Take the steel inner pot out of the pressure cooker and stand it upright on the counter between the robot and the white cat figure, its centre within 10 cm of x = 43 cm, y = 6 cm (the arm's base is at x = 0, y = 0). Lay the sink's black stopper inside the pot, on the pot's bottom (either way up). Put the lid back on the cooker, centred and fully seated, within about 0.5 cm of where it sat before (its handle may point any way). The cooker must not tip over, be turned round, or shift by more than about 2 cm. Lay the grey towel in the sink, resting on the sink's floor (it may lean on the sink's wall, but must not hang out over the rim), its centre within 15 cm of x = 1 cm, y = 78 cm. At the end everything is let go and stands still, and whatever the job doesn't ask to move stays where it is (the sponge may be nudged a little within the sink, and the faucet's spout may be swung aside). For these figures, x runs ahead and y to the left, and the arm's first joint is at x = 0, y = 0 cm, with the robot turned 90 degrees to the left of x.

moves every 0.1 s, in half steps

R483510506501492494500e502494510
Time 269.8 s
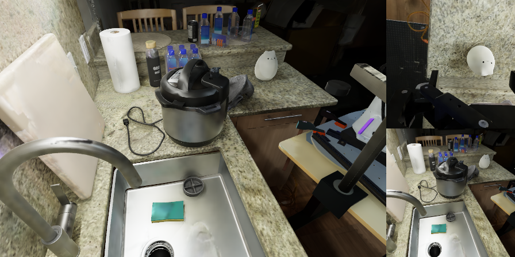C540 R656533489487597520405494468084e684475356

R435536519506472480500e504482536
R357572531513442460500e505464573
R268614528524406443500e495448610
R307600518518422455500e491456594
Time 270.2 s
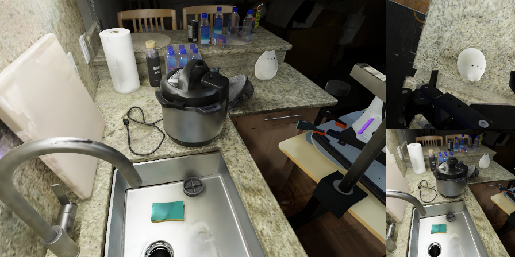C540 R635542491498597524418512444084e684471364

R257624481522400454500e471452612
R222640427528376454500e451456614
R280610430523398466500e460468585
R258632362521382468500e444472585
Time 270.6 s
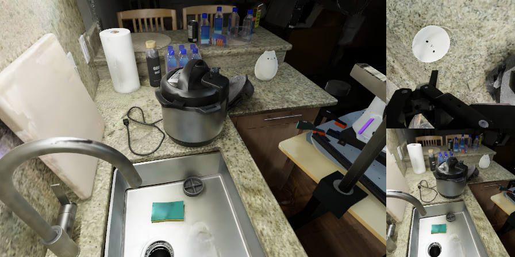C540 R597561481503593536464534413084e679465379

R274634317519376475500e433478575
R335602350514404482500e448486551
R364600333509410486500e448490541
R411570375506432492500e461494528
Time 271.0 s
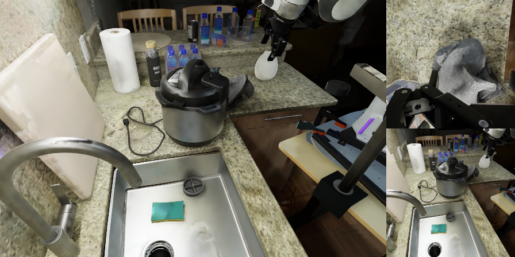C540 R573576458494591541510541409084e672463387

R444544421503454495500e475496518
R474522461501474498500
R490504492502486500500
R495496503502492501500
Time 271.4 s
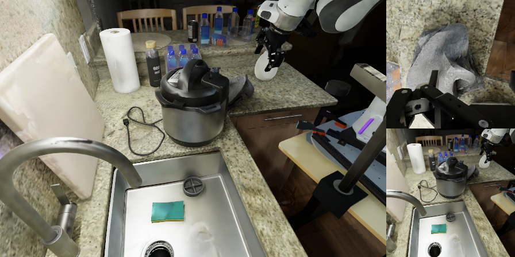C540 R566582447490591539527541413084e668462389

R497496505503494503500
R497496505503494503500
R499496504
R503498503
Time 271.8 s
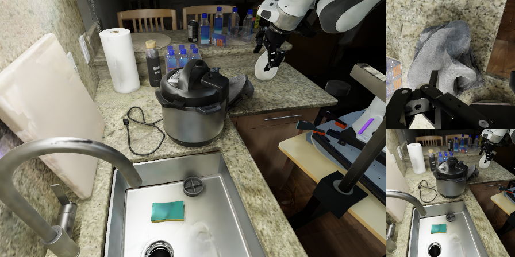C540 R565582448488591540528542414084e668462389

R505500503
R505500503
R504498501
R504498501
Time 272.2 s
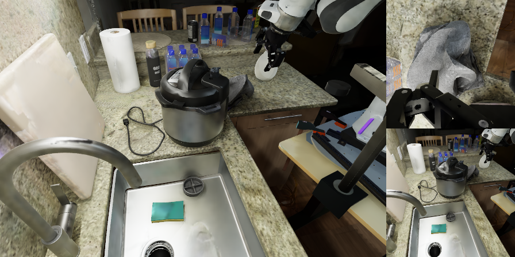C540 R565582448487591540529542414084e668462389

R502496501
hold
hold
hold
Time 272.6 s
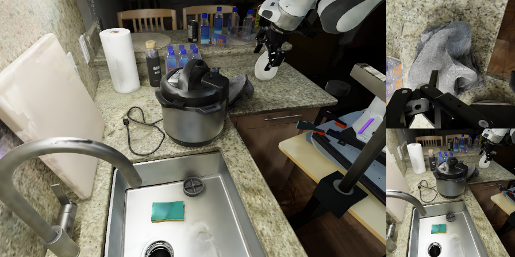C540 R566582448487591540529542414084e669462389

hold
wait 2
R484520504
R471538507
R453562511
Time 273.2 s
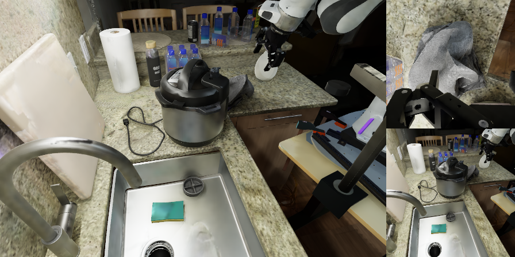C540 R566582449486590541530543415084e668462389

R437580513
R424590516
R416594520494504499500
R422600525494504499500
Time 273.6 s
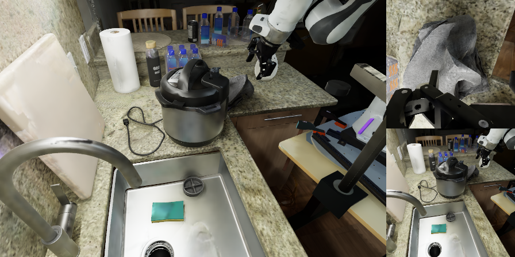C540 R559593451487590542531544416084e654463398

R426602528494504501500
R438594527494504501500
R449584526495506503500
R458570524497506503500
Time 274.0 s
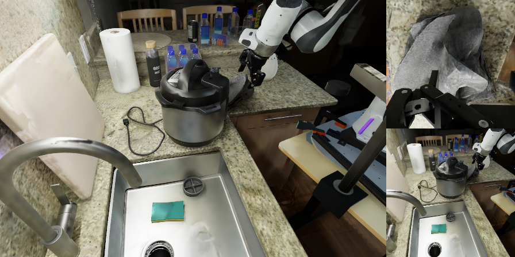C540 R554605455487590541531543415084e642467409

R464560523497506503500
R469542516497506503500
R474528510497504503500
R475516506
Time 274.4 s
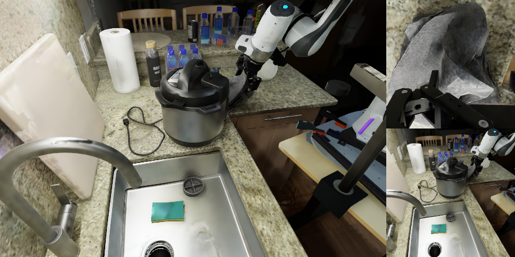C540 R553611457488591540531542415084e637469414

R479510505
R481508505499504504460
R482510504499504502460
R486510501499504502460
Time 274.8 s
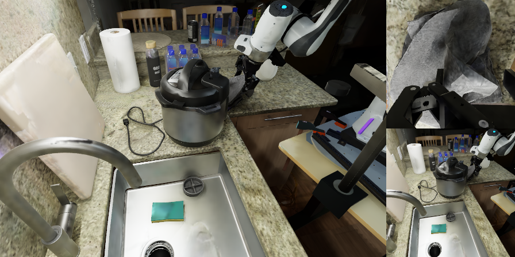C540 R551610458487591540530542414068e637470415

R490510500498504500460
R496514493498502499460
R501518487498500499460
R501518487498500499460
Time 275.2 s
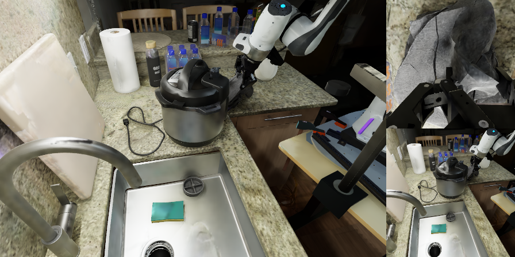C540 R550610459486590541529543414052e637470415

R501518487498500499460
R502516489498500499460
R502516489
R502516489
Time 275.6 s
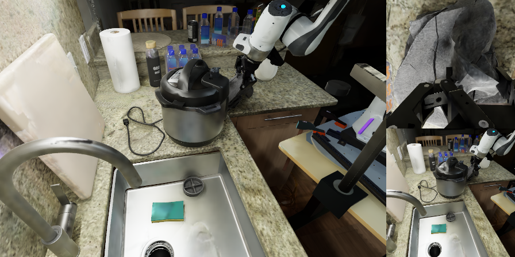C540 R550610459486590541528543414052e637470415

R502516489
R502516489
R502494489
R502474489
R502444489
R502414489
R506384492501500496460
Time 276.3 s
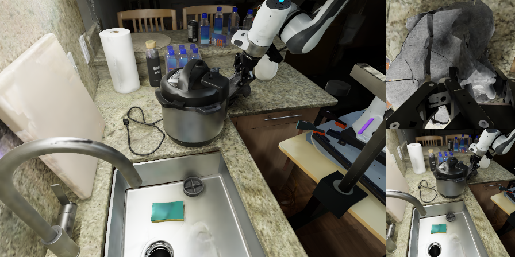C540 R548607458486591538528541413044e638469414

R518362496505500495460
R530346495506502492461
R537338491506502492462
R542334488506502490464
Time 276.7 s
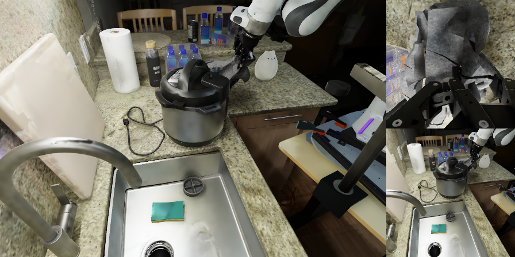C540 R546586460486591540526542413037e648464403

R541334482504502491464
R536336479502502491464
R530336479500502492490
R526340481500502492490
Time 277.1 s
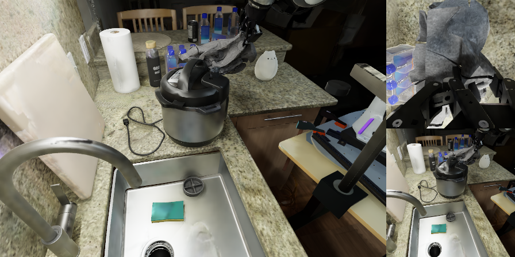C540 R548563459489590543525544414036e660462393

R524342480498500492490
R522350480496500491490
R521356477496500491490
R519380477494500493490
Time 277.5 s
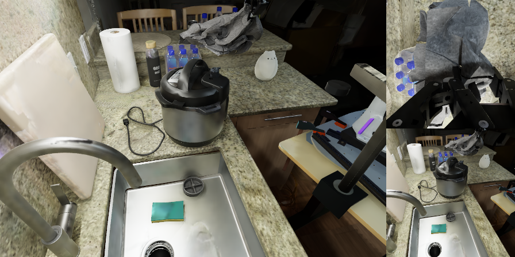C540 R549541460492589545524545414036e666462389

R517404476494498493490
R514442474492496494490
R514470474492496494490
R514488474490496494490
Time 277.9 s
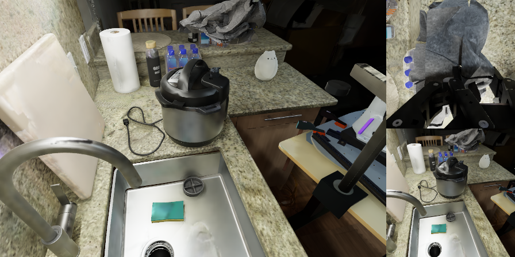C540 R550532460493589545524546414036e667463388

R514496474491496496490
R513496474493496496490
R513494474493496496490
R511492477495496497490
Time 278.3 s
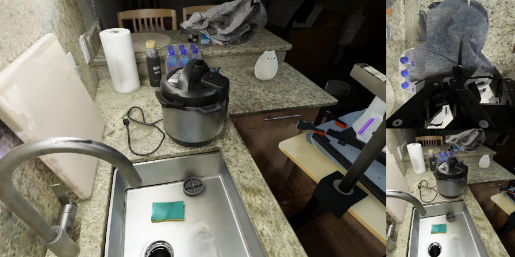C540 R550532458494590543525543413036e667463388

R509492486
R508494492
R506498499
R504502501
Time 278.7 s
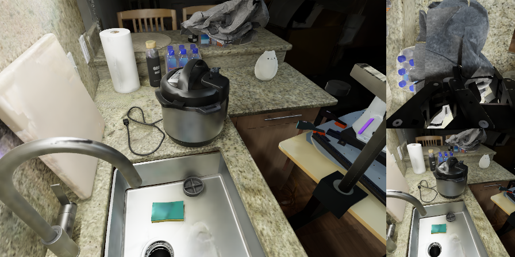C540 R551531457494590542526542413036e668463387

R502504501
R502506500
R502506500
R500506500
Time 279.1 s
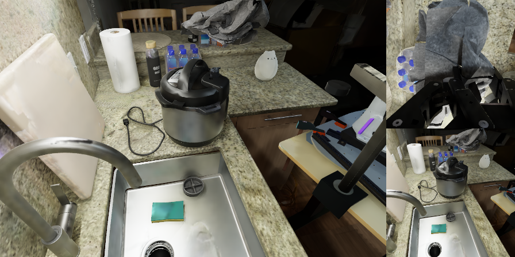C540 R551531457494590542526542413036e669463387

hold
hold
hold
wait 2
R488488482500492500490
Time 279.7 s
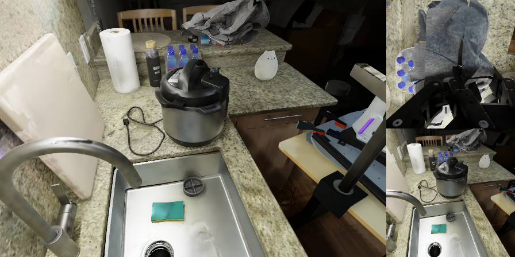C540 R552532457494591542527542413036e669463387

R478478466500484500490
R465466447500474500490
R458454434500468500490
R453446429500466500490
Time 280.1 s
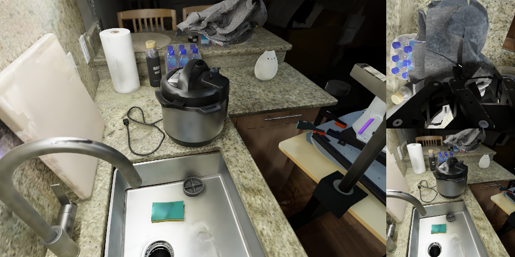C540 R547528449489590541537542417036e670463387

R452444427500464500490
R454446427500464498490
R454448428500464498490
R456450428499464496490
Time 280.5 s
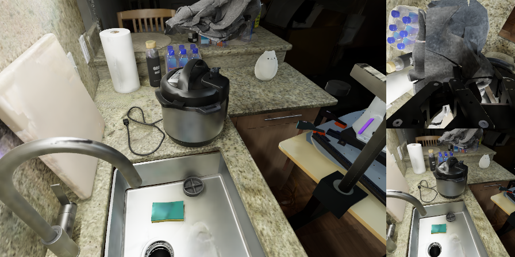C540 R540521438480590539551543426036e671463387

R456450428499464496490
R456450428501464494490
R454450427501464494490
R450450427499464494490
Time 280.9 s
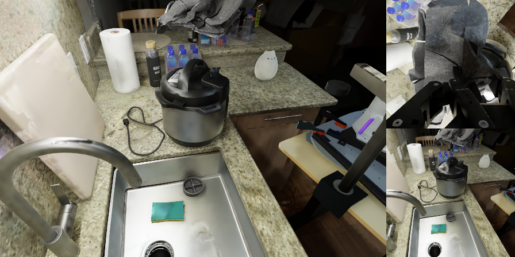C540 R535514427473589536564544437036e672463387

R446452428499464494490
R444458427499462494490
R443462425499462494490
R444470421497460495490
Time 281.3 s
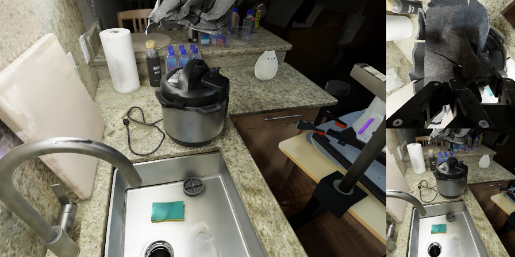C540 R529508415467589531575545451036e670463388

R444474419497458495490
R445484416497456495490
R445490416499456494490
R445502414499454494490
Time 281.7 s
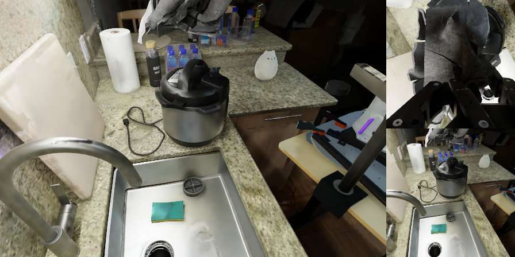C540 R524505404463590524583544466036e667462389

R445512412497454497490
R447524414497454497490
R448532418496454499490
R451544421496454501490
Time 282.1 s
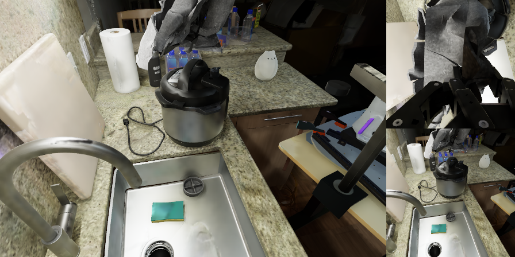C540 R519509390461591514590541488035e663462390

R454552425496456501490
R461564431496460501490
R468574435496462501490
R476580440496464501490
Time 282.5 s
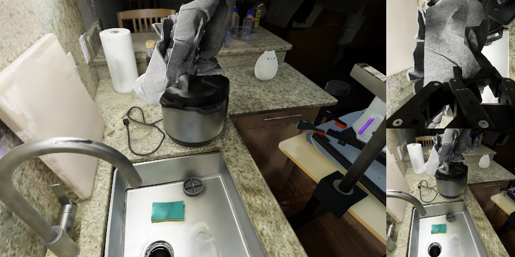C540 R515518380459591504591540507035e660463391

R480582443497466503490
R483584446497468503490
R485584446497468503490
R486586448496468501490
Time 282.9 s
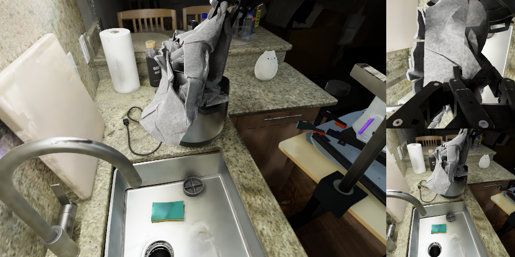C540 R514530372459591497589540521035e657463391

R486586448496468501490
R484586448494470501490
R483586446495470503490
R485586446495470503490
